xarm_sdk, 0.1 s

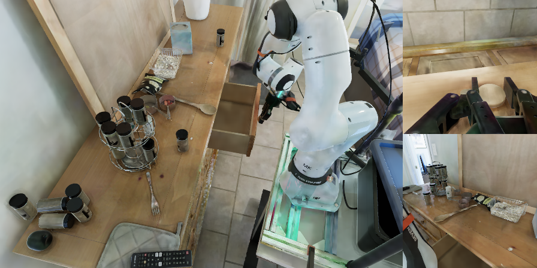R 211 -389 103, 23 22 -95, -15 97 19, 35. Camera 169 579 1074, 24 -60 -77, -93 -37 0
arm.set_servo_cartesian([211.1, -389.0, 103.2, 168.6, 14.6, -174.3])
arm.set_gripper_position(344)

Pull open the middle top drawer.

arm.set_servo_cartesian([198.9, -390.0, 101.3, 169.4, 11.5, -173.5])
arm.set_gripper_position(5)
